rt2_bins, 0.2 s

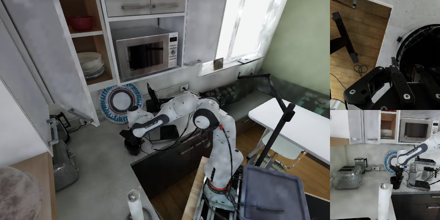R 594 -1 292, 0 2 -100, 96 -27 -1, 23. Camera 72 612 1208, 35 -72 -60, -90 -44 0

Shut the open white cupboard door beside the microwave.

0 128 128 139 128 128 128 179
